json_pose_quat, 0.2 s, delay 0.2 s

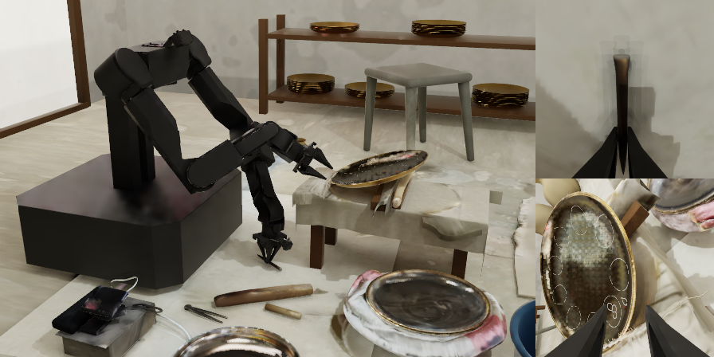R 559 45 344, 82 17 -55, -34 -62 -70, 37. L 374 16 18, -5 -8 -100, -53 -84 10, 9. Camera 985 -1669 963, -32 88 -34, 94 34 0
{"right": {"position": [0.559, 0.045, 0.344], "rotation": [0.269, -0.810, 0.341, -0.394], "gripper": 0.037}, "left": {"position": [0.374, 0.016, 0.018], "rotation": [0.045, 0.959, -0.278, -0.015], "gripper": 0.009}}

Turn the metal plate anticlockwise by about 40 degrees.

{"right": {"position": [0.561, 0.044, 0.345], "rotation": [0.268, -0.810, 0.342, -0.393]}, "left": {"position": [0.374, 0.012, 0.017], "rotation": [0.048, 0.961, -0.273, -0.016], "gripper": 0.000}}
